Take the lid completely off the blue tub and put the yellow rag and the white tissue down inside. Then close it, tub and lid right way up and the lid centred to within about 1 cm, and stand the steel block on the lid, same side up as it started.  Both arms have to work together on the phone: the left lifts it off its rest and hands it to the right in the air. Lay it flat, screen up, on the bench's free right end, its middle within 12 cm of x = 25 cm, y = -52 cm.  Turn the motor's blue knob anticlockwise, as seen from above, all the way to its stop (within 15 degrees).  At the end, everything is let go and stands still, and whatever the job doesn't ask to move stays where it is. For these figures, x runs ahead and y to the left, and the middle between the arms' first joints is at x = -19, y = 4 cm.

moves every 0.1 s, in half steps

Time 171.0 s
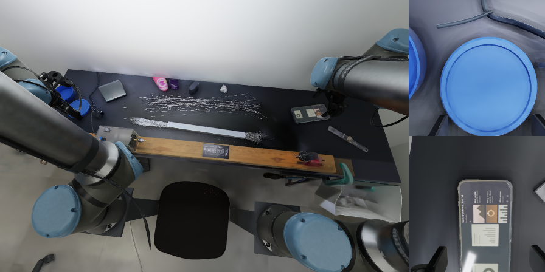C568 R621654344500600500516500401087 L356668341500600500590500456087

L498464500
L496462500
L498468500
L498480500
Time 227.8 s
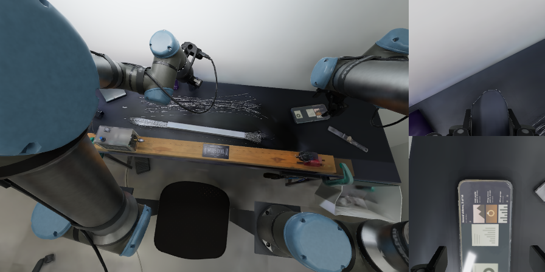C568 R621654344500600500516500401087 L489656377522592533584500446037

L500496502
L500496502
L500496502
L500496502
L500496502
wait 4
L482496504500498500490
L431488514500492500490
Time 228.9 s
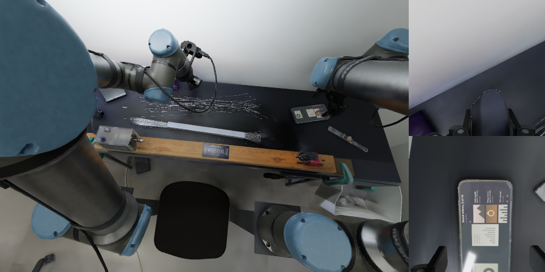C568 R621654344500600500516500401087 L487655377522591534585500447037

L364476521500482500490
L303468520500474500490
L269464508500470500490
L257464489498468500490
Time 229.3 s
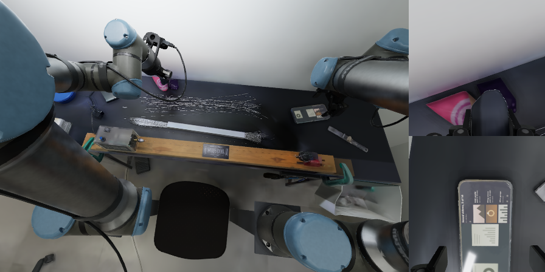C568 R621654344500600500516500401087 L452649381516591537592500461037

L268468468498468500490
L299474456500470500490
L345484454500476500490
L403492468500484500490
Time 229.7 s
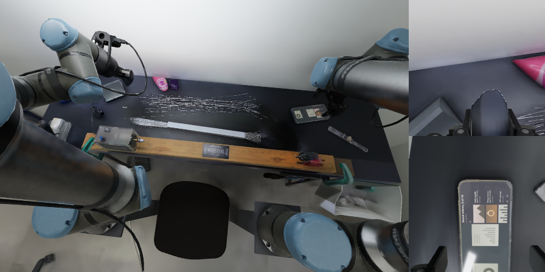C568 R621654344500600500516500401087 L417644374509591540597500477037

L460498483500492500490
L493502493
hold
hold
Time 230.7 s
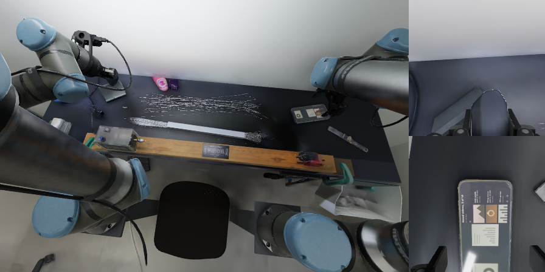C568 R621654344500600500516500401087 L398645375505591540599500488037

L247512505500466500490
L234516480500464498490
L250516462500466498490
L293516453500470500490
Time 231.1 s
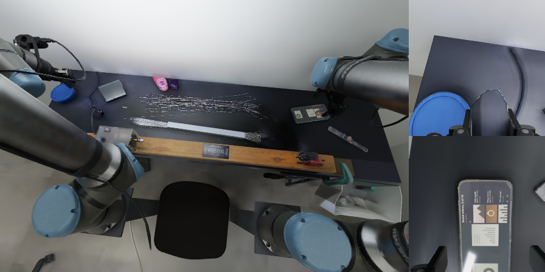C568 R621654344500600500516500401087 L352647372496591541600500510037

L364512462500480500490
L439506479500492500490
L485502494
hold
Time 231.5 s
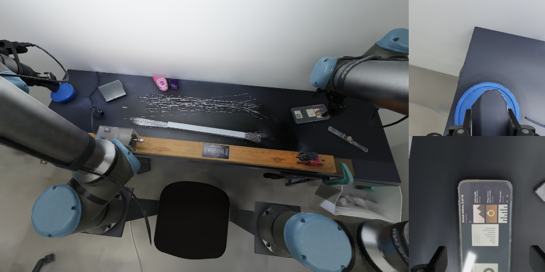C568 R621654344500600500516500401087 L340648368493591540599500516037

hold
hold
L500514500
L500526498
L502534498
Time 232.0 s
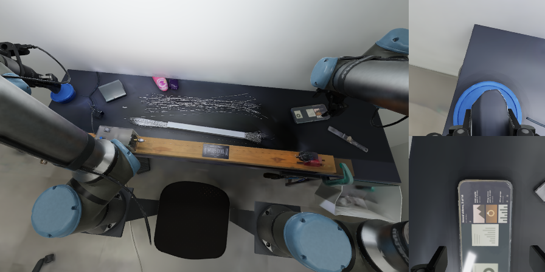C568 R621654344500600500516500401087 L340650368494591540599500515037

L502526498
L502518498
L500514500
L500512500
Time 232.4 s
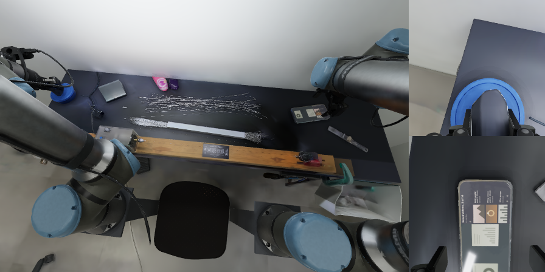C568 R621654344500600500516500401087 L340654368494591540599500515037

L500510500
L500504500500500500516
L500504500500500500516
L500502500500500500516
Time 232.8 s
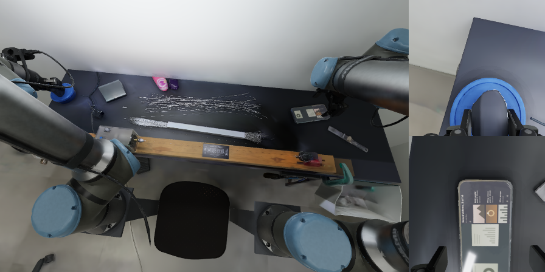C568 R621654344500600500516500401087 L340654368494591540599500515047

L500502500500500500511
L500490498500500500517
L501478496500500500517
L501466494500500500517
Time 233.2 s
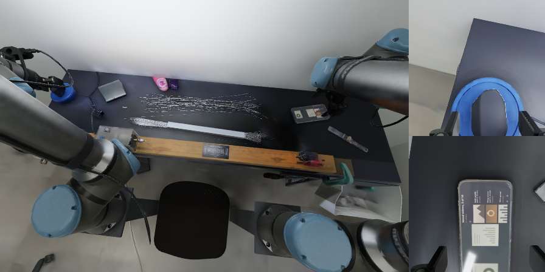C568 R621654344500600500516500401087 L340653367494591540599500515067

L499466494
L499466494500500500518
L499468494500500500517
L500464496500500500516
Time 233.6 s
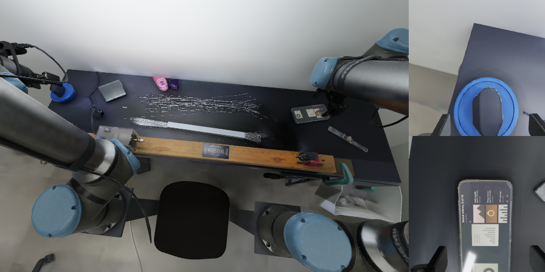C568 R621654344500600500516500401087 L340647366494591540599500515085

L500468496
L500478498
L500492498
hold
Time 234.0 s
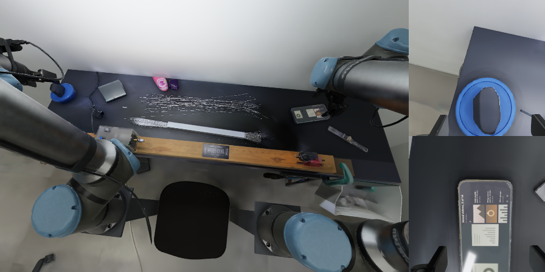C568 R621654344500600500516500401087 L341644366494591540599500515087

hold
L508494497498502502500
L531482490494510503500
L568468476489524505500
L604456457485536508500
L631448438481548510500
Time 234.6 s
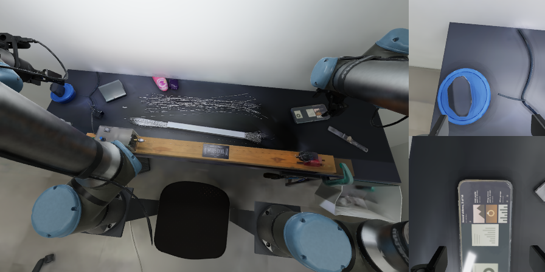C568 R621654344500600500516500401087 L354638360496594534600504499087

L651446419477554511500
L661450400475562511500
L665458381475564511500
L659468368475568509500
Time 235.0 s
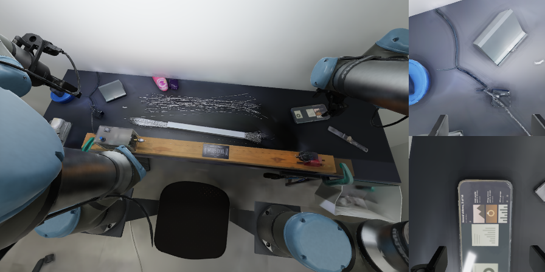C568 R621654344500600500516500401087 L383629341501598520592507461087

L648478361475566509500
L630488363477564507500
L609496370479558507500
L587502387482550504500
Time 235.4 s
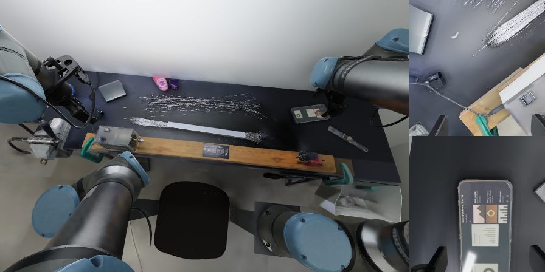C568 R621654344500600500516500401087 L405627317501600505569503428087

L562504412486538504500
L538504445492522503500
L515502476496510502500
L505502493
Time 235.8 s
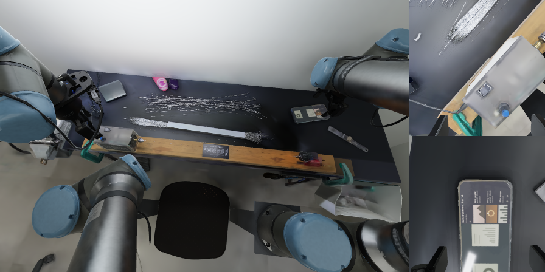C568 R621654344500600500516500401087 L412627308500600500559500419087

hold
hold
hold
hold
L500508498500500500460
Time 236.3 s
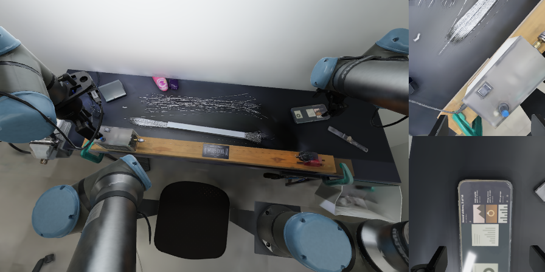C568 R621654344500600500516500401087 L412627308500600500558500419086

L500512500500500500460
L500514500500500500460
L500512500500500500460
L500512500500500500460
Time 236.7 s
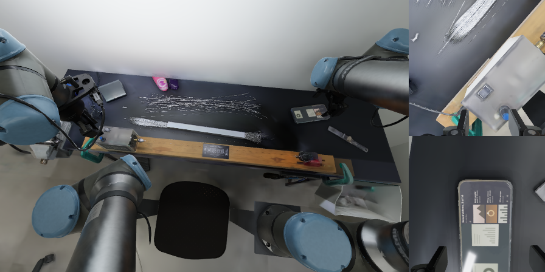C568 R621654344500600500516500401087 L412630308500600500558500419040

L500512500500500500460
L500510500500500500466
L500510498500500498481
L500508498500500498493
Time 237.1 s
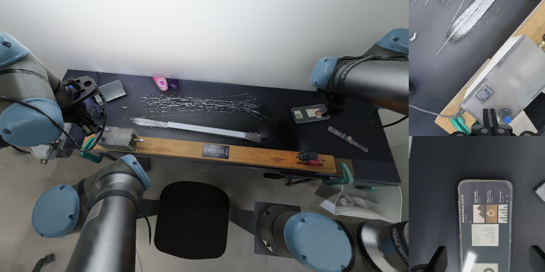C568 R621654344500600500516500401087 L412631308500600500559500419000

L500508498
L504512498
L505516495
L505516493
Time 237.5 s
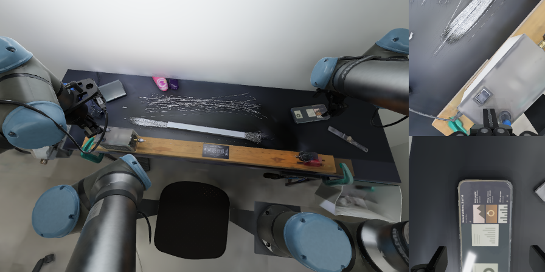C568 R621654344500600500516500401087 L413634307500600500558500419000

L505512493
L503506496
L503502496
L503500494
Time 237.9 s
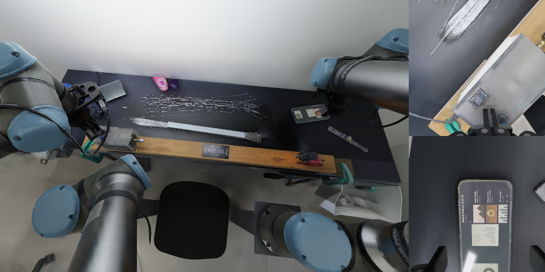C568 R621654344500600500516500401087 L413635306500600500558500419000

L505500491
L501500492
L499502492
L495502491
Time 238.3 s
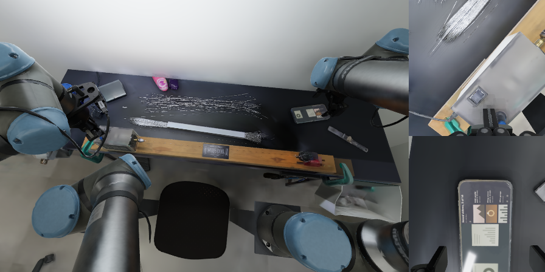C568 R621654344500600500516500401087 L413634306500600501559501419000

L495504491
L495504491
L495502491
L495502491
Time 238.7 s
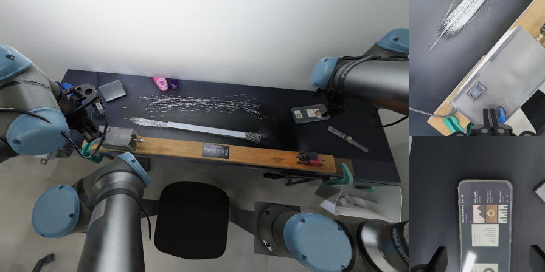C568 R621654344500600500516500401087 L412635304500600501559500419000

L495502491
L495502493
L495502491
L497502492
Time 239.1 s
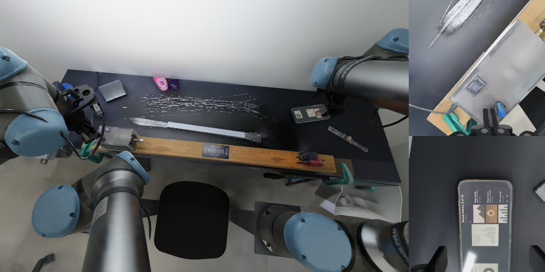C568 R621654344500600500516500401087 L410635303500600501559500419000

L499502494
L496500502
L493498509
L493486511
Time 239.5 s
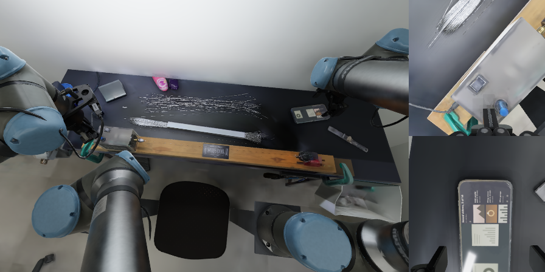C568 R621654344500600500516500401087 L410634304500600500559500419000

L493474509
L497466504
L497468504
L497474504
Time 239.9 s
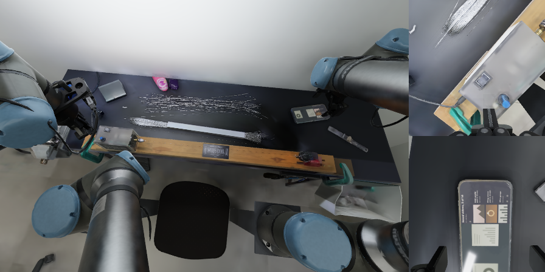C568 R621654344500600500516500401087 L409629305500600500558500419000

L498472502500500502540
L498470500500500500540
L500464500500500500540
L500466500500500500540
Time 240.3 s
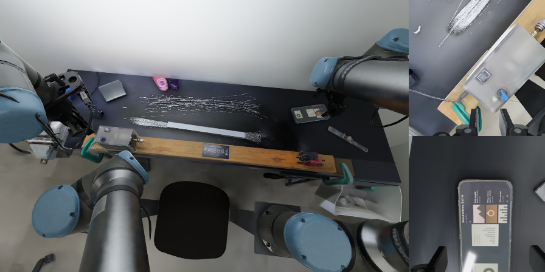C568 R621654344500600500516500401087 L409624305500600500559500419032

L500478502500500502540
L500490500500500500540
L500498500500500500536
L500498500500500500524
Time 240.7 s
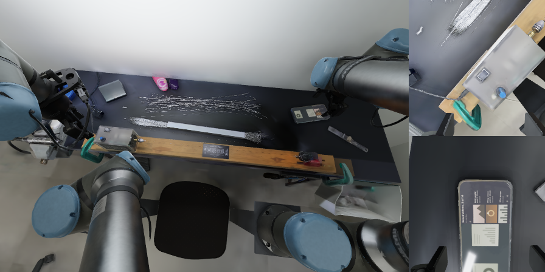C568 R621654344500600500516500401087 L409622305500600500559500419081

L500498500500500500511
hold
hold
hold
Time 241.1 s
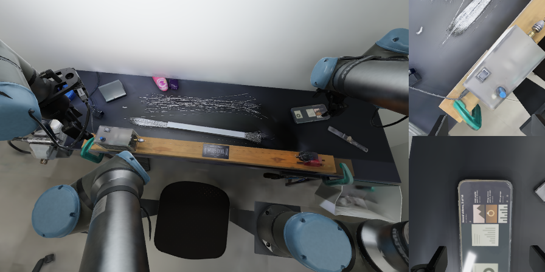C568 R621654344500600500516500401087 L409622305500600500559500419087

hold
hold
hold
hold
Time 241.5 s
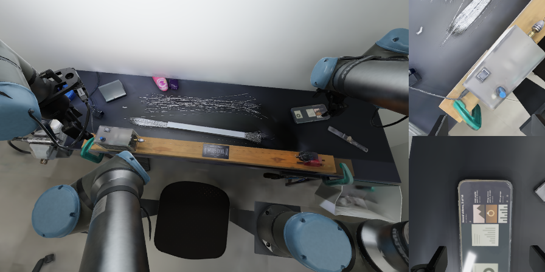C568 R621654344500600500516500401087 L409622305500600500559500419087

hold
hold
hold
hold
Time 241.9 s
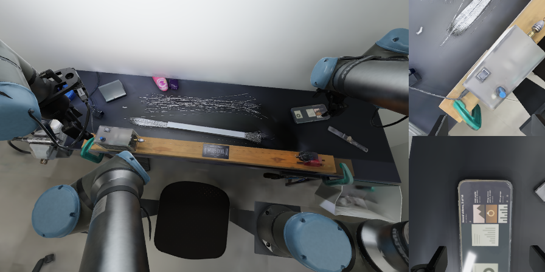C568 R621654344500600500516500401087 L409622305500600500559500419087

hold
hold
hold
hold
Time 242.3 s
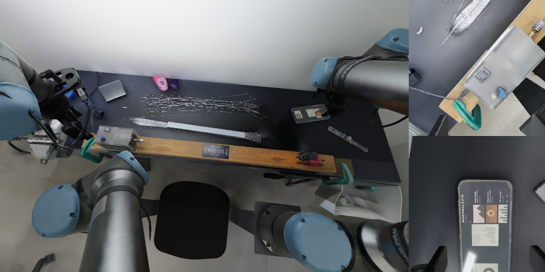C568 R621654344500600500516500401087 L409622305500600500559500419087

done
